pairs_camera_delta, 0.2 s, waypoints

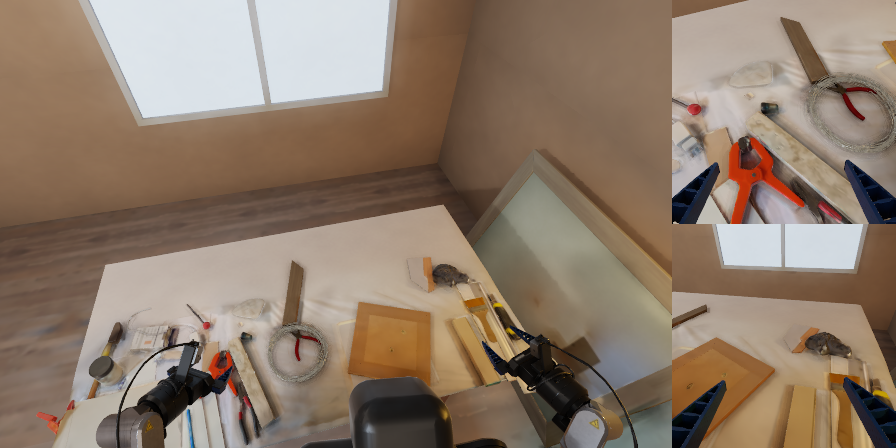R 471 327 1000, -42 -45 79, 90 -34 29, 101. L -349 403 992, 28 -14 95, 95 16 -26, 101. Camera 1172, -2 -69 -72

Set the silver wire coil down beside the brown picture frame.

L: position x=+22 y=-7 z=+34 rotation rx=-2.2 ry=+3.0 rz=-0.1
